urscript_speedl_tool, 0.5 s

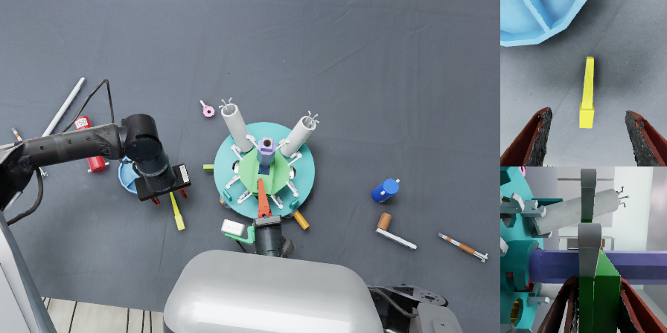R 27 889 197, -14 0 99, 0 -100 0, 22. L -172 979 191, 9 96 -28, 95 1 32, 52. Camera 1027, 0 96 26, 100 0 0

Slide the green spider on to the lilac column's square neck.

speedl(in_tool([-0.003, 0.000, 0.014, 0.00, 0.00, 0.00]), a=5) # right
rq_move(230) # right
speedl(in_tool([0.000, 0.000, 0.000, 0.00, 0.00, 0.00]), a=5) # left
rq_move(95) # left
